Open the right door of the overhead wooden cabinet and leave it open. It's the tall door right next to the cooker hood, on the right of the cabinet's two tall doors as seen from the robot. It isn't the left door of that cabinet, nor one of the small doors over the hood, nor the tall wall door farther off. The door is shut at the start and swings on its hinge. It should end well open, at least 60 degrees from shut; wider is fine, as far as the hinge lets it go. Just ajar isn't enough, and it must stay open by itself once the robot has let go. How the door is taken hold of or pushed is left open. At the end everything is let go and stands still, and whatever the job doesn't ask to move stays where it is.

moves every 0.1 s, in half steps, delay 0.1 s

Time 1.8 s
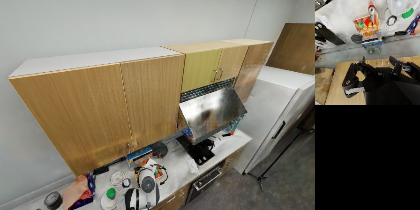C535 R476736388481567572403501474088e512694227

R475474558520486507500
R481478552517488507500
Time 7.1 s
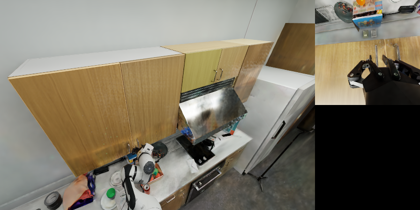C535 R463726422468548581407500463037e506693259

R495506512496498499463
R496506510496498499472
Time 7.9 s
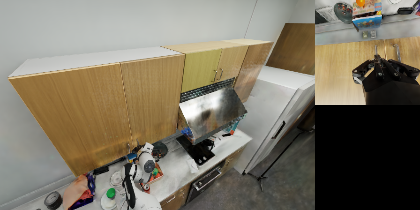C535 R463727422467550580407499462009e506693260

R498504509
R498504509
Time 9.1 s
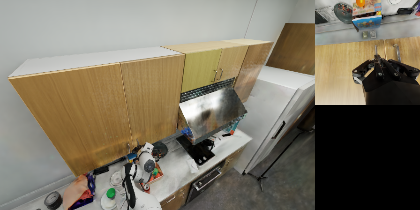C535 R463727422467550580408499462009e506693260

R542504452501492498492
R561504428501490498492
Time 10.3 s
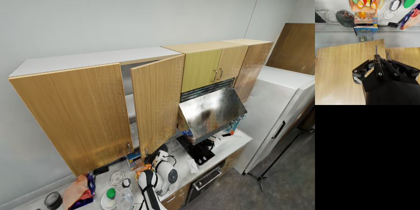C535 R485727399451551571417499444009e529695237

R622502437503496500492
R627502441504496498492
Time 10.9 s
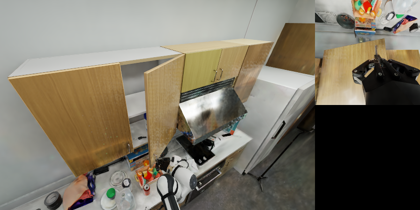C535 R504727388443550565424498435009e539701227

R630502468502498494492
R630502473502498494492
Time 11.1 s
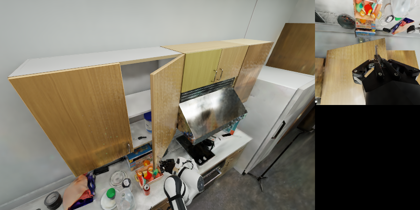C535 R511727385441549564426498433009e542703225

R625502479500498494492
R625502485500498494492
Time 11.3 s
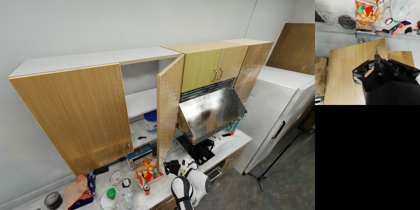C535 R519727382439548562428498431009e544704223

R624502492500498494492
R616502495500498494492
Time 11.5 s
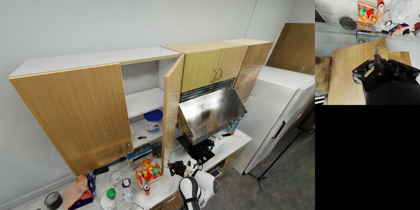C535 R527727381437548561430498429009e546705223

R615502503500498494492
R614502507500496494492
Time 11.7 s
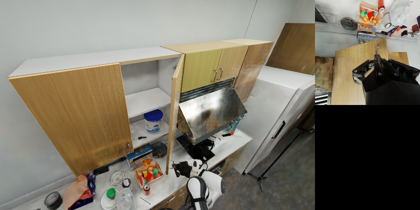C535 R534727379435548559432498427009e548706224

R608502510498496493492
R609502516498496493492
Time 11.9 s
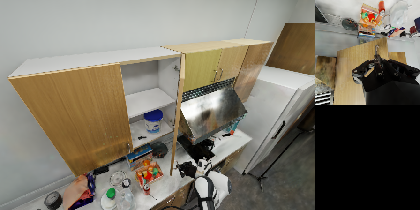C535 R541727379433547558434498425009e551707226

R610502520498496493492
R606502522498496493492
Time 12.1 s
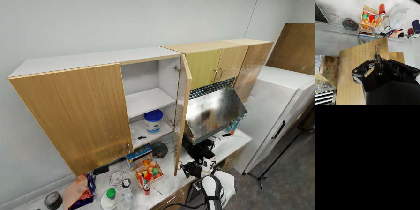C535 R548727379431547556436499423009e553709229

R608502529497496492492
R605502532497496492492
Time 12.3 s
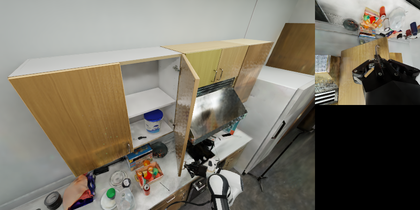C535 R556727379430547554439499421009e556710233

R598502533497496492492
R574502531497500495492
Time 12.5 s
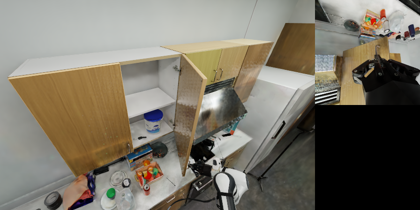C535 R563727380429548552441500419008e559711237

R561502530497500495492
R551502529
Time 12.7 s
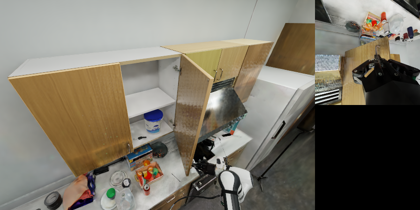C535 R567727381429549551442500419009e561712241

R546502530497500497492
R543502530498500499492
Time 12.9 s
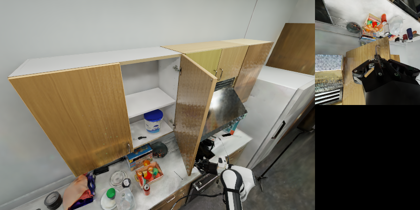C535 R570727382429550550443500418008e562713243

R537502530
R533502529500500503492
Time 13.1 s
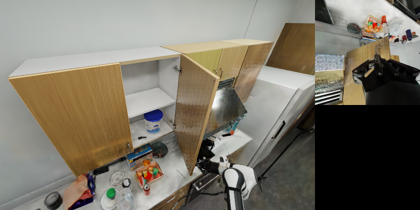C535 R573727382429551549444501417008e563714246

R529502528
R529502528
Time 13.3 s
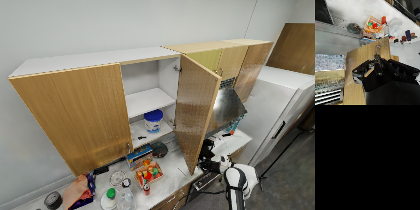C535 R575727383429551548444501417009e564716248

R527502527500502503492
R526502525
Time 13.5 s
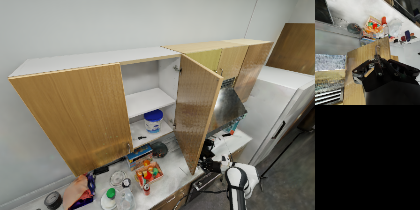C535 R576727383428551548445501416008e565717249

R520502526
R516502525
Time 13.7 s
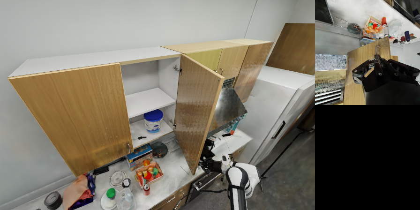C535 R577727384428551547446501416008e566717250

R513502522
R510502522499504504492
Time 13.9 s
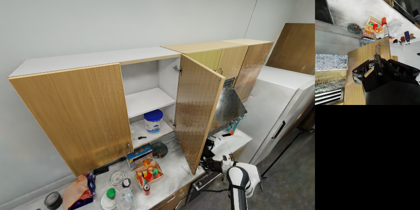C535 R577727384428551547446501416009e566718251

R508502521499506504492
R507502519499506504492
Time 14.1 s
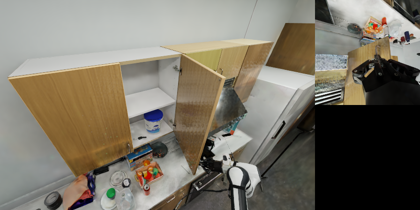C535 R578727384428551547446501416009e566718251

R504502520499506504492
R503504518497506503492
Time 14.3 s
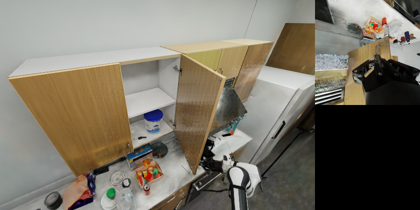C535 R578727384428551547446501416009e567718251

R500504518497504503492
R498504517497504503492
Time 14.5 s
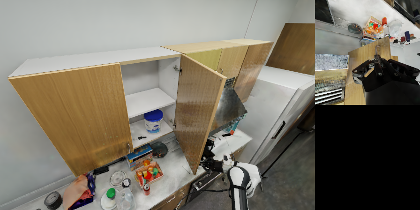C535 R579727384428550548446501416009e567719251

R498504517497504503492
R495504517497504503492
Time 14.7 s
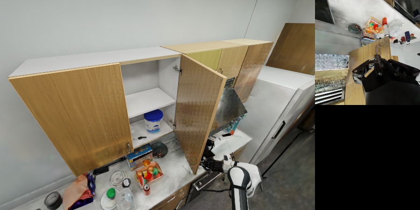C535 R579727384428550548445502416009e567719251

R494504516497504503492
R494504516497504503520
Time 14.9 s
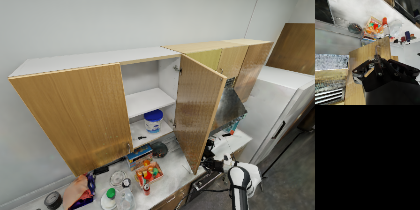C535 R579727384428550548445502416009e567719251

R494504516497504503520
R494504516497504503519
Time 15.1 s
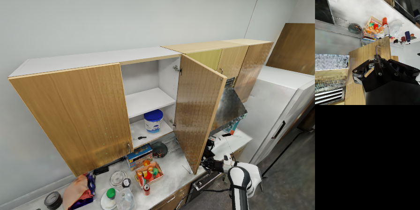C535 R579726385428550548445502417017e567719252

R493508508497502503511
R497512500
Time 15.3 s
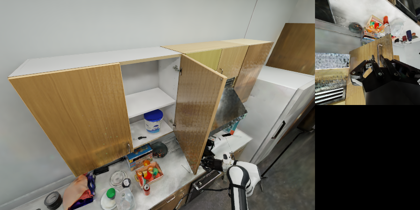C535 R578726387428550549444501417028e567719253

R502512494
R502510494
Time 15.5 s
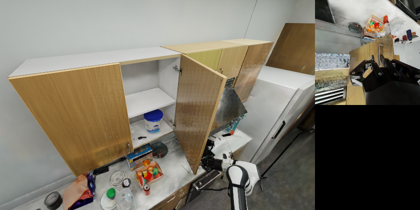C535 R578726387428549549444501417028e568720253

R500508494
R498506496
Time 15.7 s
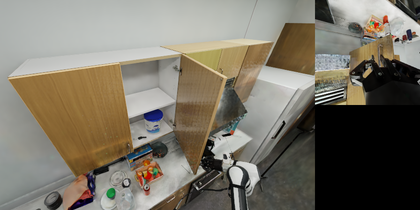C535 R579727387428549549444500417028e568721253

R497504495
R498504496
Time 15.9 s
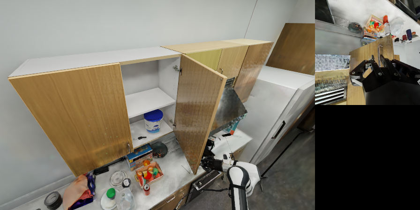C535 R579727387428549549444500417028e569721253

R498502496
R526502483
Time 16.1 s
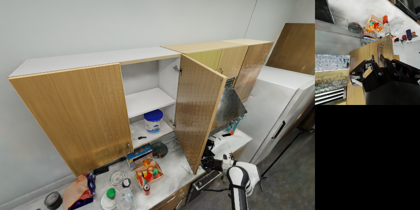C535 R578727387428549548444500417028e569721252

R548502470
R545502473
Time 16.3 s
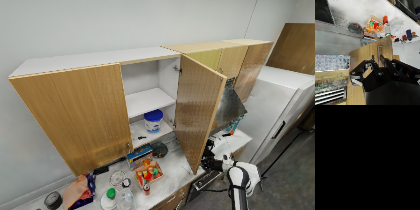C535 R580727386429550549443500418028e569721251

R550498467499502502527
R547498464499502502527
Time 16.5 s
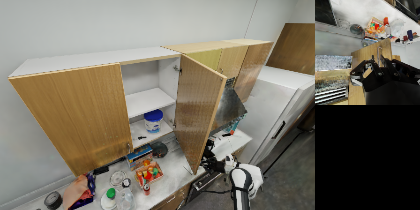C535 R584727384430550551442501419030e569721250

R545498465499502502525
R539498465497502500516
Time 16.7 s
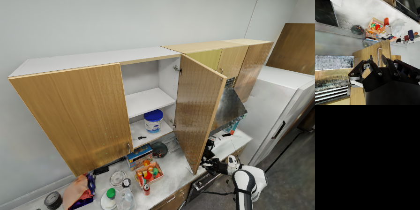C535 R588727382431549552440501420048e570721249

R527498473497500500507
R521498476497500500533
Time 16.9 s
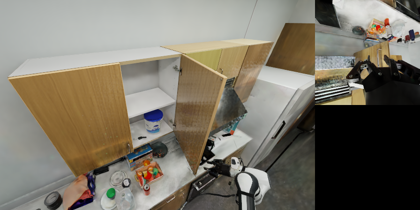C535 R591728380432550554438501421056e570722248

R516498479497500500533
R514498478497502500531
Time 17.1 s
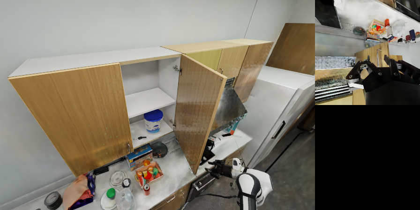C535 R592728379432550554438501422066e570722247

R514498478497502500522
R514498478497504500513
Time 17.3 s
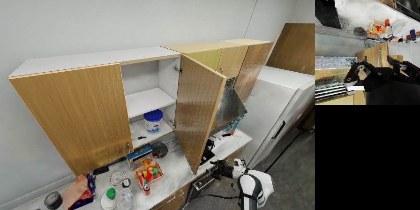C535 R594727378433550555437500423084e570722246

R512498481
R506500484
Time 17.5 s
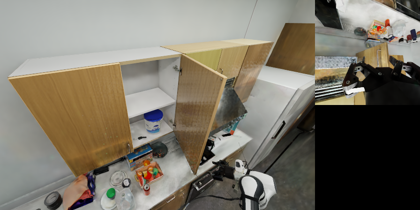C535 R595727377434550556436500424088e570721245

R501500490
R498502493
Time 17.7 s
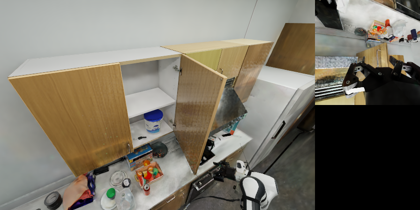C535 R596727376434550556435500424088e570721244

R495502496
R495502496
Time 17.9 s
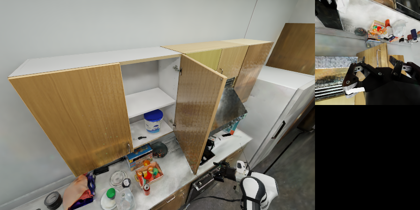C535 R595727376434550556435500424088e570721244

R497500495
R497500495
R498500496
R498500496
R498500496
R498500496
hold
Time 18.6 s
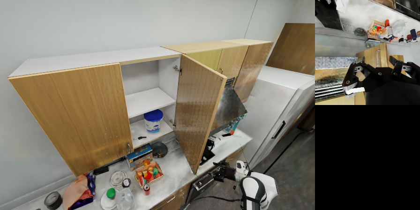C535 R595727376433550556436500423088e570721244

hold
hold
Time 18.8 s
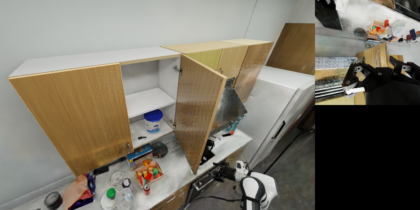C535 R595727375433550555436499423088e570721244

hold
hold
hold
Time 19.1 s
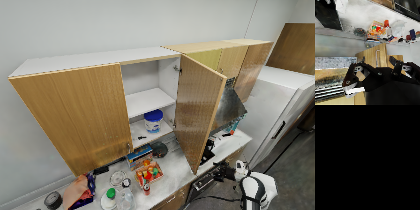C535 R595727375433550555436500423088e569721244

hold
hold
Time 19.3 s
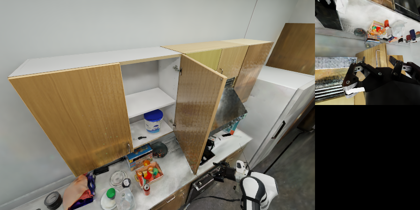C535 R595727375434550555436500423088e569721244

hold
hold
